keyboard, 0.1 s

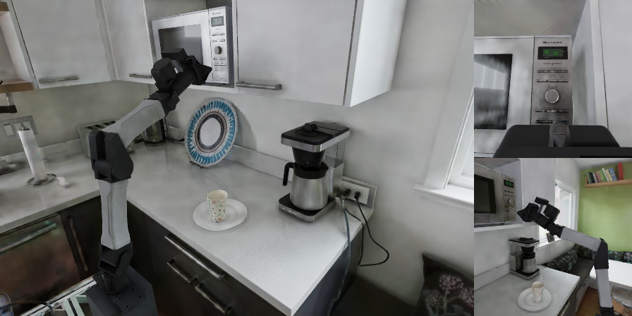R -105 74 1039, 55 -48 68, 78 0 -62, 0. Camera 657, -1 38 92, 100 3 0

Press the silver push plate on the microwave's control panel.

> d4 f3 w6
